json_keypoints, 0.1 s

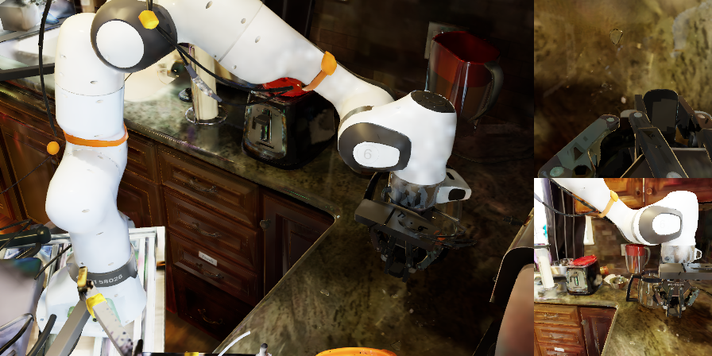R 542 -170 122, -4 -4 -100, -74 67 1, 31. Camera 202 -937 902, 10 81 -58, 99 -13 0
{"arm": {"points": [547.2, -165.8, 242.1, 560.9, -187.7, 122.1, 522.9, -153.1, 122.5]}}

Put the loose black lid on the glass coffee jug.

{"arm": {"points": [555.8, -144.9, 314.6, 555.8, -158.0, 194.9, 542.2, -143.1, 194.9]}}
